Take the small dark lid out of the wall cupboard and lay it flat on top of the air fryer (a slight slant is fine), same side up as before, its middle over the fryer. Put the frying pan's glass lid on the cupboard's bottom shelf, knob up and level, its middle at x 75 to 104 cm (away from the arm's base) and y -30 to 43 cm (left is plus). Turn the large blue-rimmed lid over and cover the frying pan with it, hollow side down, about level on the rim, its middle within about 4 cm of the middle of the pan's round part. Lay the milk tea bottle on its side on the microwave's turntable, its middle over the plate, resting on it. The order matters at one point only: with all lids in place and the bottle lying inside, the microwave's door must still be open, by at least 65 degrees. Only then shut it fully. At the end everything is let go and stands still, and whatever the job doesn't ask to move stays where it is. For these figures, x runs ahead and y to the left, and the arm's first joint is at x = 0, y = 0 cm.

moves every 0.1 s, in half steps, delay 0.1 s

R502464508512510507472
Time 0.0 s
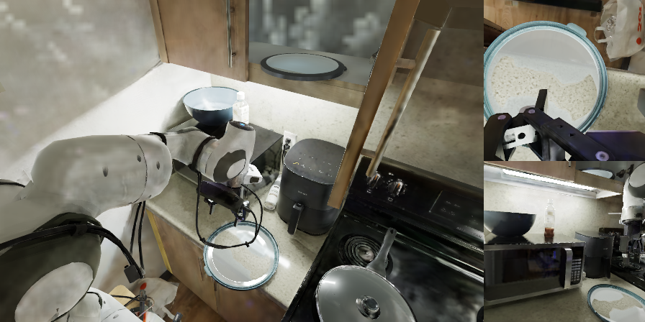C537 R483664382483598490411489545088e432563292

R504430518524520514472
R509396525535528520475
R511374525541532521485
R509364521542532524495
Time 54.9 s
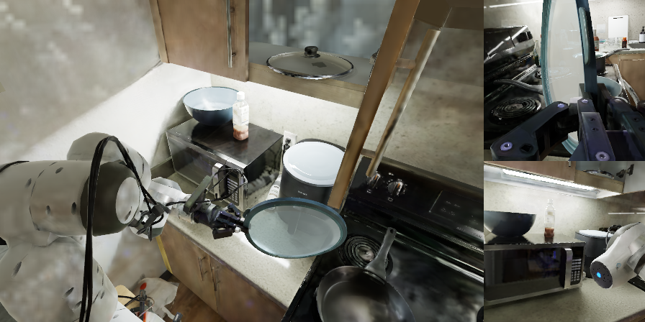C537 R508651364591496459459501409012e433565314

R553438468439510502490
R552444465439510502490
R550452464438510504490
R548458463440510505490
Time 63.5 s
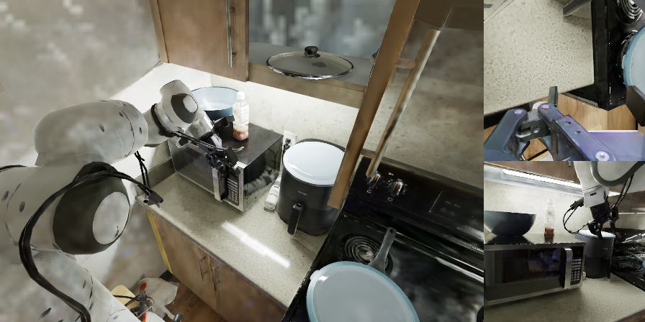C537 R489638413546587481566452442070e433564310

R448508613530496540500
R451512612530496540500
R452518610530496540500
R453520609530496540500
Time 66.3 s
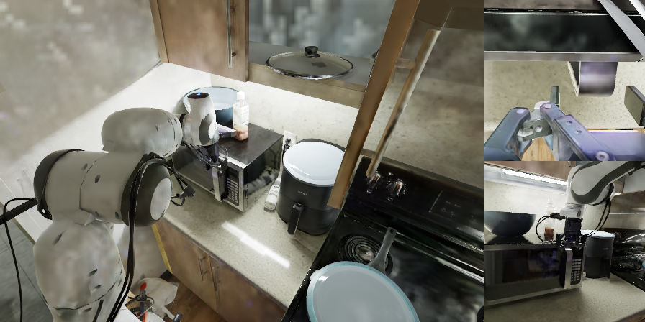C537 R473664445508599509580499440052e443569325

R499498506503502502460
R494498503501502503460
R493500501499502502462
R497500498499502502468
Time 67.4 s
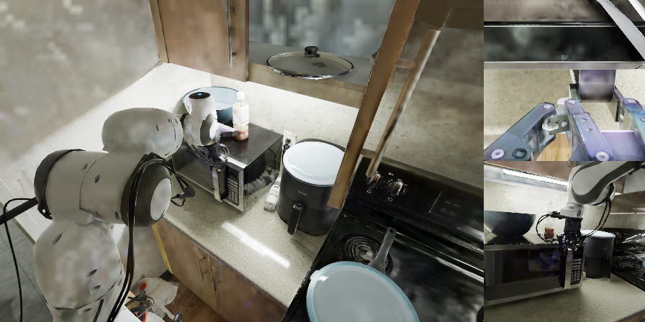C537 R472664445507599510579501439032e443569325

hold
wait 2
R480502482497508501490
R461502467496518503490
R441502451496526503490
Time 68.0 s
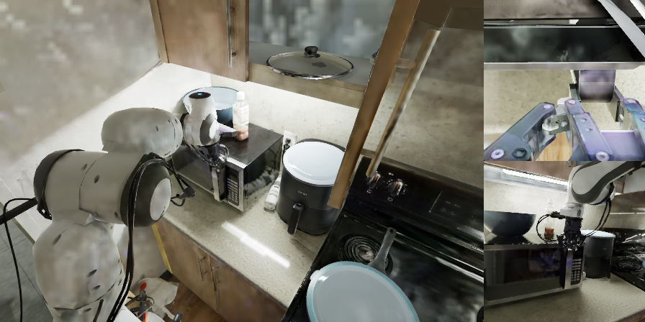C537 R470664443506600508576501435032e441569323

R426502440496530503490
R414502436496530503490
R410502436498532503490
R405502440499530502490
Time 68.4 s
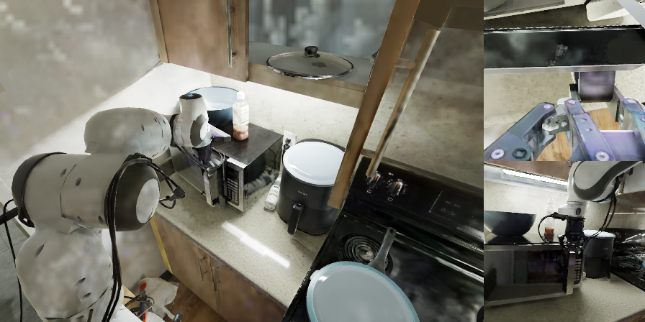C537 R461664436505600504566500425032e438567319

R405502444499530502490
R405502449499530502490
R405502453501528503490
R403502460501528503490
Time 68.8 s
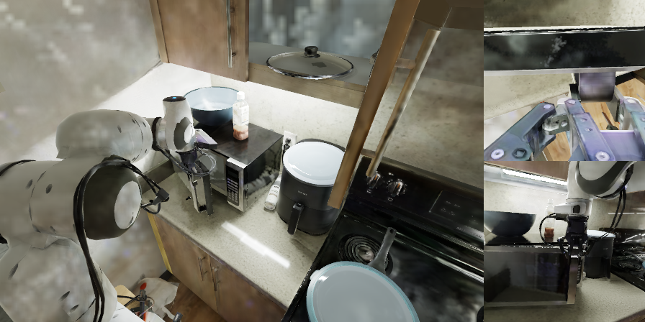C537 R447664428503600501552499415032e433565312

R404502462501528503490
R405502469501528503490
R406502472501528503490
R407502478501528503490
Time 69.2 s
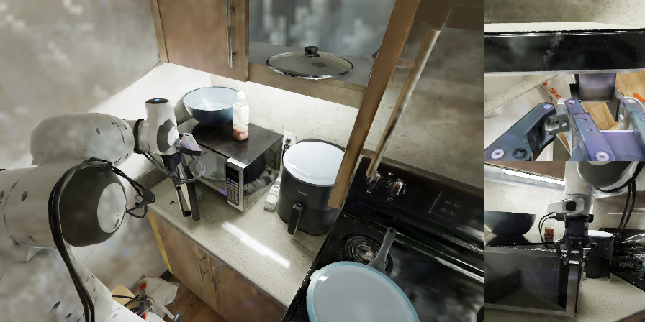C537 R430664422499600499535499406032e429564308

R408502480503528504490
R409502486503526504490
R410502488503526504490
R413502492503528502490
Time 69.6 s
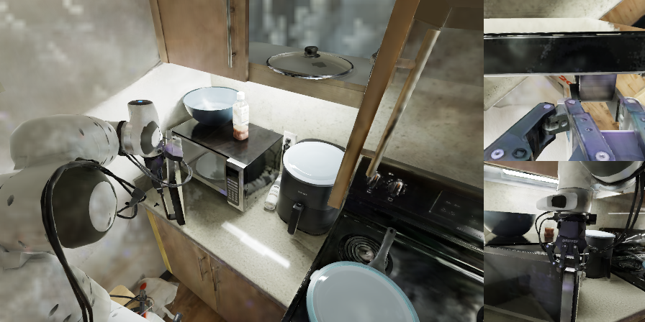C537 R415664419496600498519499402032e426564306

R412502497503528502490
R413502499503528502490
R414502502501528503490
R414502507501528503490
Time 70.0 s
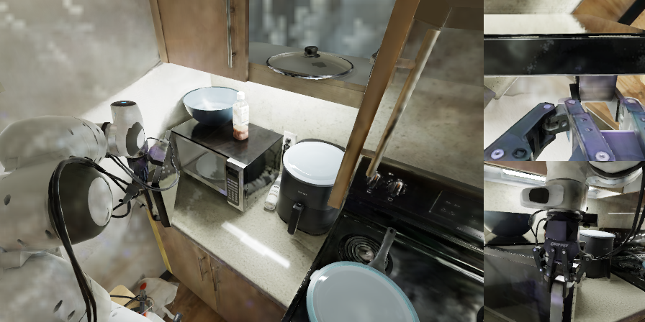C537 R402664419493600500506500400032e425564306

R412502510501528503490
R410502514500530504490
R408502517500530504490
R410502521500530504490
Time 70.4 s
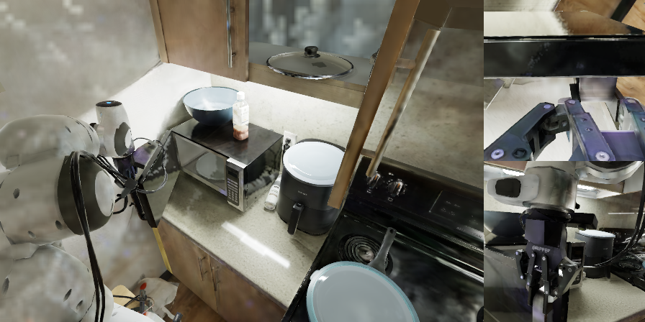C537 R387664422490599502488500401032e425565310

R418502520500526504490
R435502518499520502490
R446502515500516500490
R454502513499514497490
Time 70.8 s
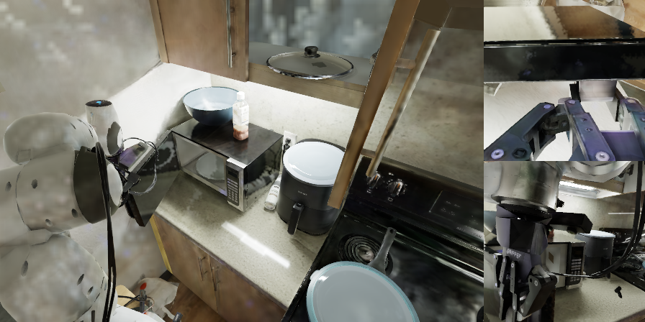C537 R378664425486599503477500403032e425565314

R458502513501512498490
R464502512502510497490
R470502508502508497490
R475502507500506496490
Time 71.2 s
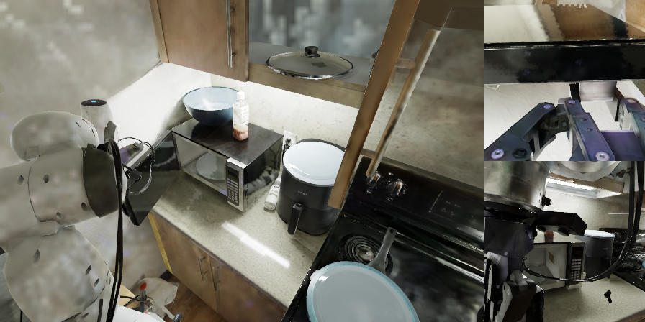C537 R372664427485599504470499405032e425566318

R475502507500506496490
R475504507502504497490
R476504505502504497490
R482504504
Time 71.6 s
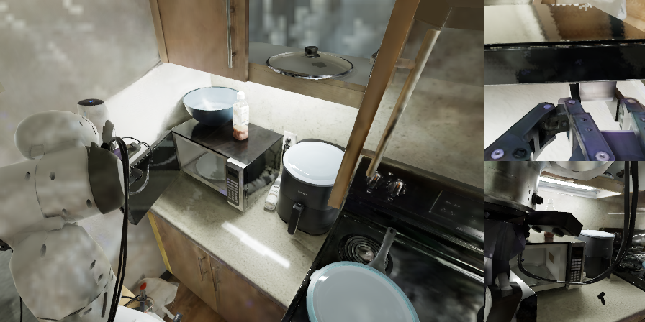C537 R370664428485599504467499406032e425567319

R487504502
R490504501
R491504500
R492504498
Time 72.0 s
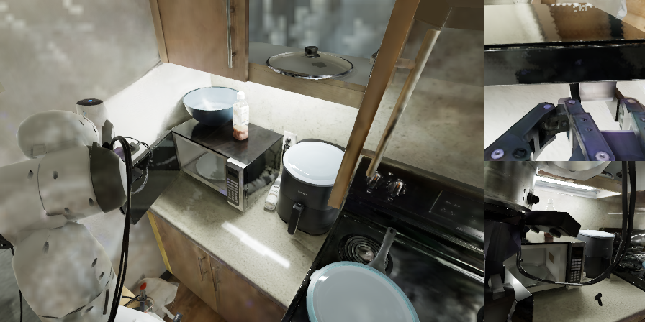C537 R369664429485599504466499406032e425567320

R494504499501498494523
R494504499501498494523
R494504499503498495523
R499500502503498495515
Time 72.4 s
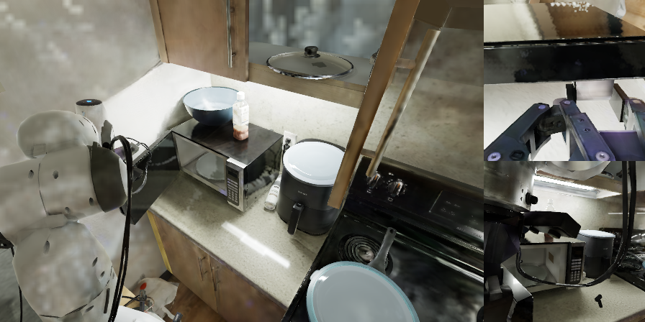C537 R367665427485599503466498406048e425567320

R509498508503498495506
R513498510
R511498509
R508498507
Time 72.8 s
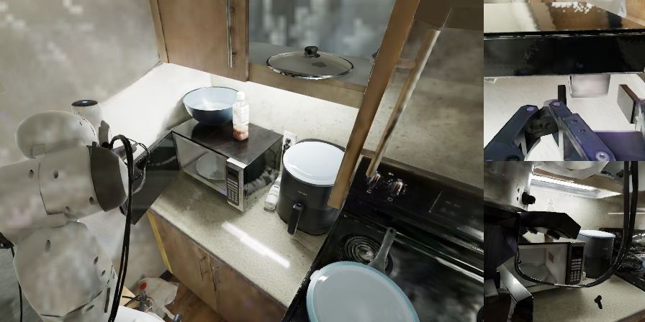C537 R368665428487599504466500406055e425567320

R504498505
R500498504
R498498503
R497498501
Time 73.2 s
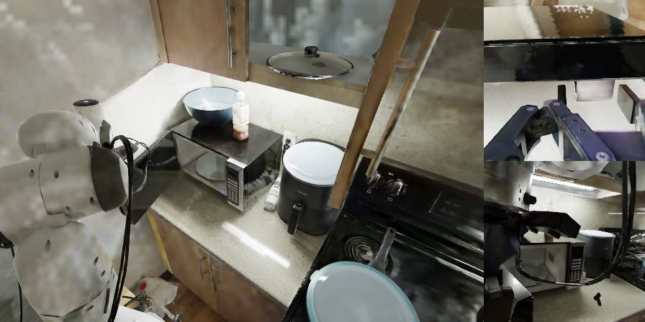C537 R369665428487599505466500406055e425567320

hold
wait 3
R502458501
R503414502
R528378511504504500500
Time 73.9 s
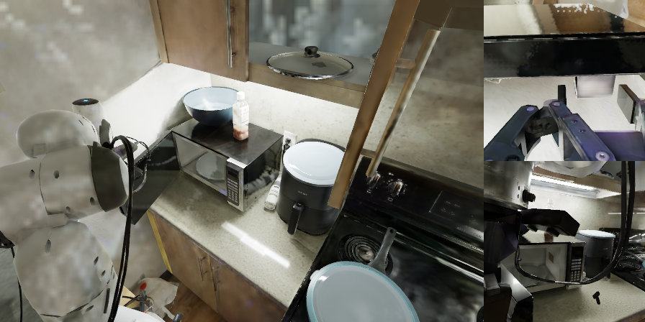C537 R368661429487599505466500406055e425567319

R555358517511508501500
R581358523514512503500
R597368523516514504500
R604388524516516504500
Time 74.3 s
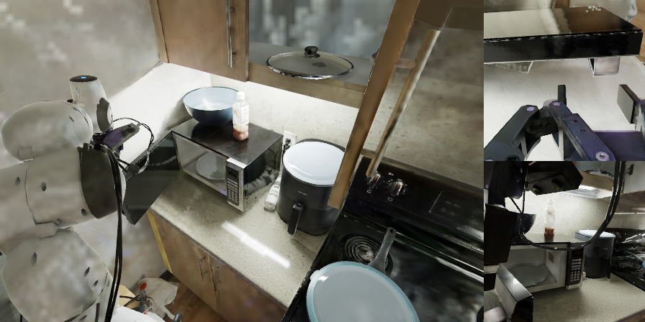C537 R380639436488598514459508409055e425565313

R602406523517516507500
R593430518516516509500
R585446516517516510500
R582458517519518511533
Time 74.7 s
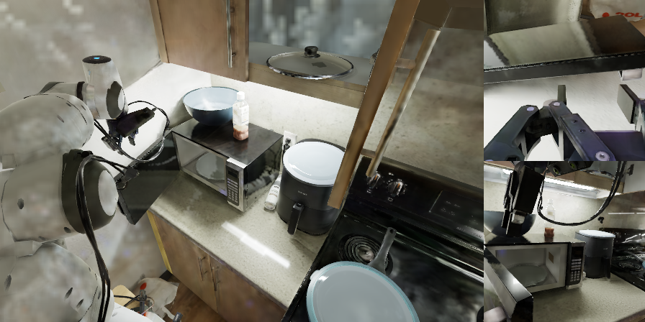C537 R395628441487597523450513415056e425564308

R582468518521520512533
R586478518524522511530
R589484518525522512521
R591488514525524512512
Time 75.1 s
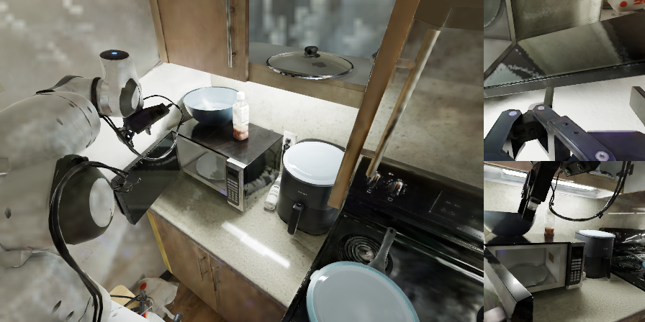C537 R408624447486593533439518423087e426564305

R592490512525524512500
R594494512525526512500
R594496512527526513500
R594500512527526513500
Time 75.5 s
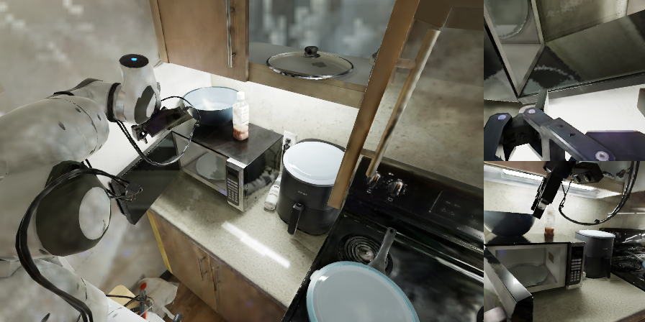C537 R420623451486589544429522433088e426563303

R595502510528526511500
R595504510528528511500
R595504510528528511500
R596504508525528512500
